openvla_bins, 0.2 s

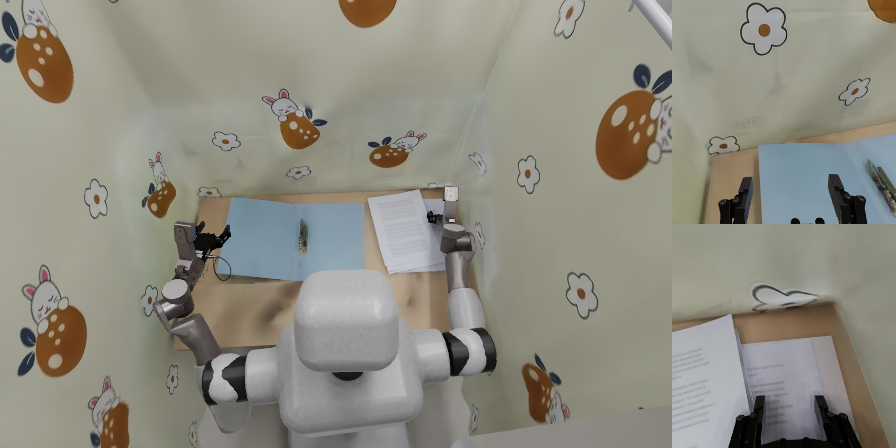R 382 -35 1407, 7 -32 94, 100 9 -5, 47. L -360 9 1119, 15 -67 73, 99 13 -8, 70. Camera 1212, -3 -52 -85

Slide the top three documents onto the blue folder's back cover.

124 129 128 129 126 123 220 128 128 128 128 128 128 255
